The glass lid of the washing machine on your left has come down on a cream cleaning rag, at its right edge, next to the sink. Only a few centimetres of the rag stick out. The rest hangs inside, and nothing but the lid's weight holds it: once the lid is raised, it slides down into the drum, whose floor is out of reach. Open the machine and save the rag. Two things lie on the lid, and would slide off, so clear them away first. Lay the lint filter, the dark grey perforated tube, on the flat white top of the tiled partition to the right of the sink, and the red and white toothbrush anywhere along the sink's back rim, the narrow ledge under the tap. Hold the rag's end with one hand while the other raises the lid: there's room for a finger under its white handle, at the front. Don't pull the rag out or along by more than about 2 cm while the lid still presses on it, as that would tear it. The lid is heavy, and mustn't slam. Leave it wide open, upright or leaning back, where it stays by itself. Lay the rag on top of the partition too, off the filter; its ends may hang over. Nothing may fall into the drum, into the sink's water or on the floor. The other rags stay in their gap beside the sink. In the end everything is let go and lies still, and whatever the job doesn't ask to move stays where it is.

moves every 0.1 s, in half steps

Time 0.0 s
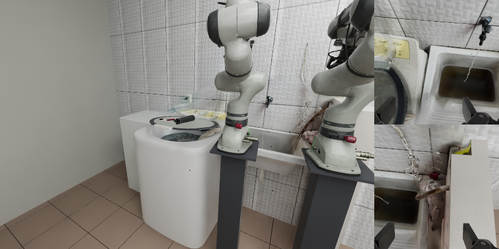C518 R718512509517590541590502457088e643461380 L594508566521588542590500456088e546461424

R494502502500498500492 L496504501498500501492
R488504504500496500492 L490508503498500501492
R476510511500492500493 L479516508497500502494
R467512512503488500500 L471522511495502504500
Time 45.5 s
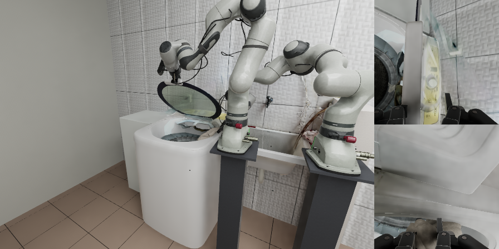C518 R558615563440579513478500402023e658487511 L486518577512554583531418549044e580435483

L546428573494498505500
L543438568495500504500
L540444565495500504500
L539450563497500502500
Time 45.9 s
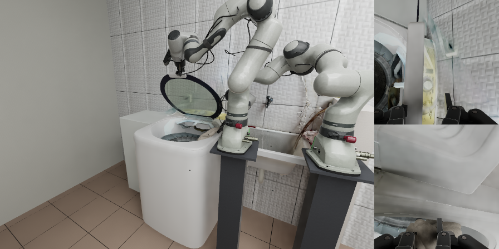C518 R558615563440579513478500402023e658487511 L492507588508559580534423554044e589437481

L538454561495498504500
L541452566496498505500
L541454566496498505500
L539460563497500502500
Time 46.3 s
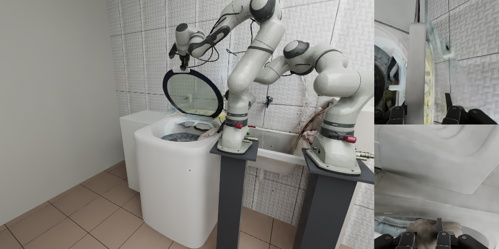C518 R558615563440579513478500402023e658487511 L499499598503563578537427558044e593438481

L540464560497500502500e497500500
L541466562495500504500
L541464566495500504500
L544466570495500504500
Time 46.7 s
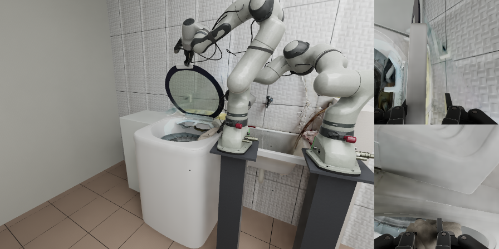C518 R558615563440579513478500402023e658487511 L506493609500566575540431561044e594438481

L541470566495500504500
L540474565495498504500
L539476563494498502500
L539480563494498502500
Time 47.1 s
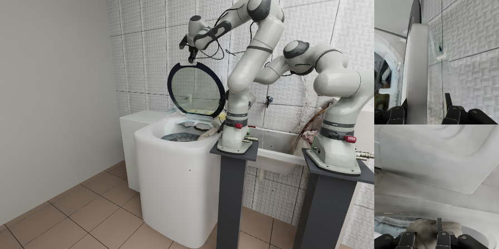C518 R558615563440579513478500402023e658487511 L512488618496569572541436564044e594438484

L541480566495500504500
L543482568495500504500e474494519
L543484568494498505500e473494520
L541486566494498505500
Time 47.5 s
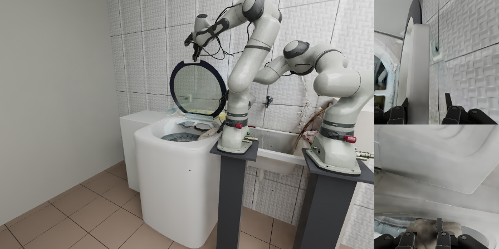C518 R558615563440579513478500402023e658487511 L520484632491573568544442568044e591438489

L541488566494498505500
L539490563495500504500
L539492563494500502500
L539494563495498504500
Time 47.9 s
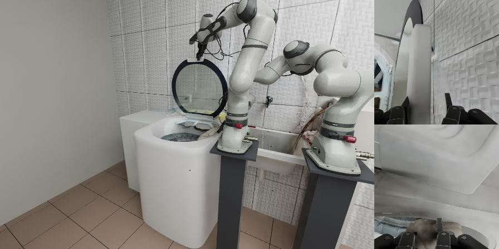C518 R558615563440579513478500402023e658487511 L528482644487575565546447571044e587438495

L540496565494498505500
L541496566495498504500
L541498566494500502500
L533502555495500504500
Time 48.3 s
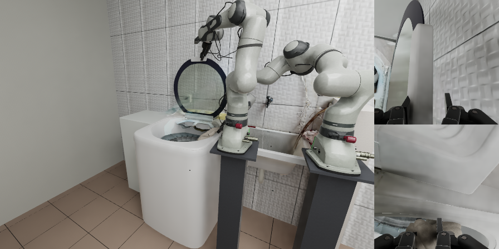C518 R558615563440579513478500402023e658487511 L536482656483577561548452574044e580438502

L521498535e457500519
L522498536498498501500e490508527
L532498551
L540500565498498501500
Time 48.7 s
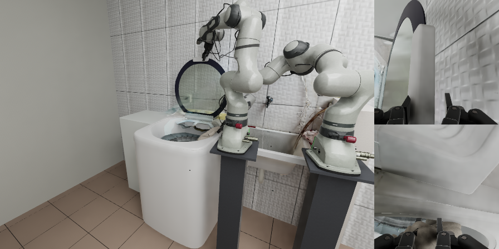C518 R558615563440579513478500402023e658487511 L540482664481578560548454575044e578440509

L542502564
L533500548
L517494527500500497500e524522529
L513494525e529522529
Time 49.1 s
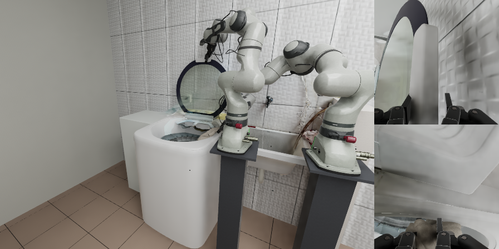C518 R558615563440579513478500402023e658487511 L546484673480578559548455576044e587446520

L519496526
L518496524
L512496516
L509494516e516516518
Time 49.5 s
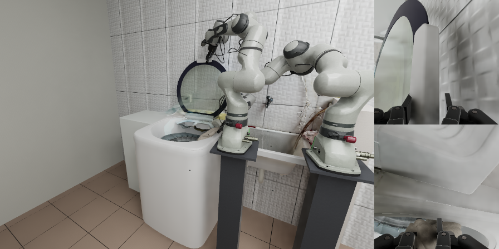C518 R558615563440579513478500402023e658487511 L549485677480578559548455576044e590450524

L510494517e521520519
L512496516
L509494508
L505494506
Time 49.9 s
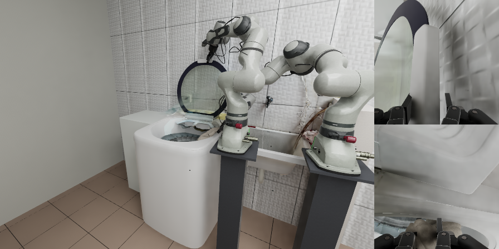C518 R558615563440579513478500402023e658487511 L550485680480578559548455576044e593453527

L507494510
L506494508e512512509
L504494505e512510506
L503494500
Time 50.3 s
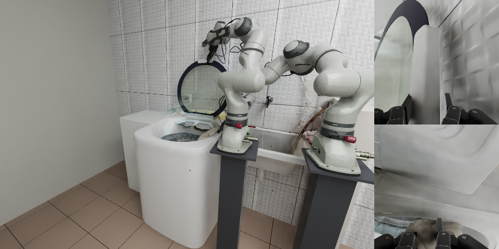C518 R558615563440579513478500402023e658487511 L551485681480578559548455576044e594454528

L503494500
L502494499
L502494499
hold
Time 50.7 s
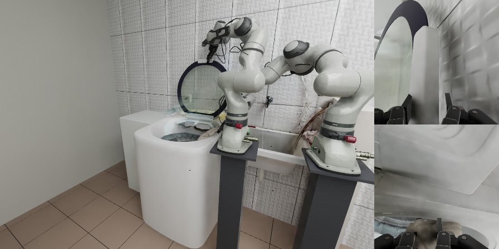C518 R558615563440579513478500402022e658487511 L551484681480578559548455575044e594454528

hold
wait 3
R497494500 L500498500
R497488500 L500496500
R498474501 L500488500
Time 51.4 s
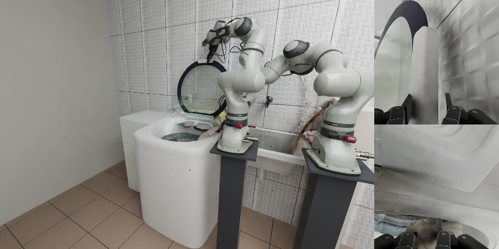C518 R557614563440579514478500402022e658486510 L551484681480578559548455575044e594454528

R500464500 L500482500
R507452500 L498470497e506506505
R510446500 L494462495e506506505
R523438501 L492458486
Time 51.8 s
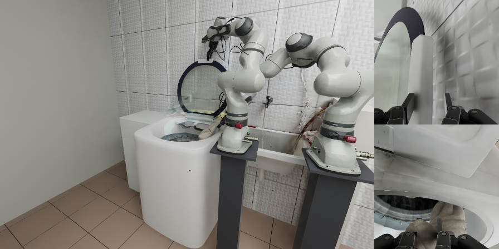C518 R558604564440579514478500402022e658477506 L551477680481578559548455575044e594454528

R531436502 L486462478
R538436501 L479470465
R538438501 L480478460
R527458500 L487490470
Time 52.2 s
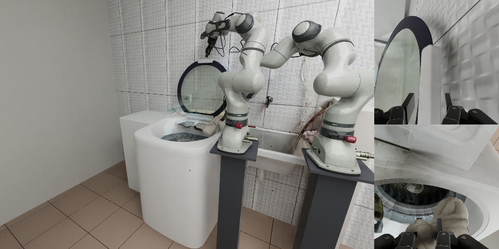C518 R565591565440579514478500402022e660464498 L547471673481578559547455575044e593451524

R527458500 L483492463
R533452501 L472492451e511480457
R527460500 L480494460e509484466
R528458497 L483494463
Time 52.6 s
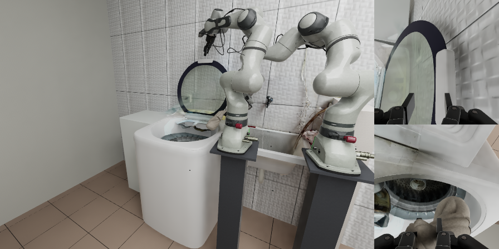C518 R571582566440579514478500402022e662456491 L543469665481578559547455575044e594447517

R530458497 L479494458
R530458500 L478494459
R537458493498502497490 L479494458
R543468484496502495490 L476494453
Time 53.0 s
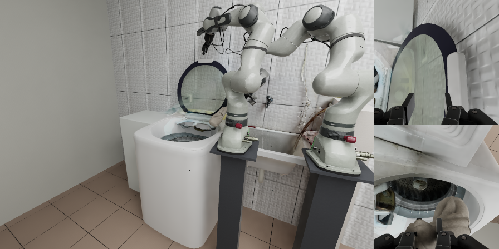C518 R576575566440579514477500403022e663451485 L539467658481578559547455575044e594444511

R557464476495502494490 L476492451
R560466470495504494490 L480494460
R561480465494504492490 L488498477
R560484460494506492490 L494500485
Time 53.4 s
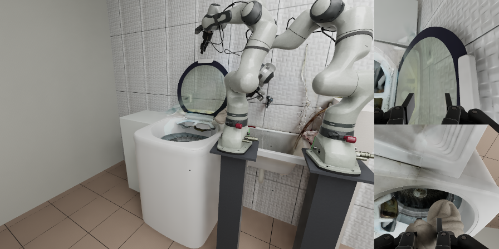C518 R589569560445583512474497403022e663443471 L534466649481578559547454575044e595442505

R560480463494504492490 L498502494
R557482466494504492490
R555484464494504492490
R561484465496506491490
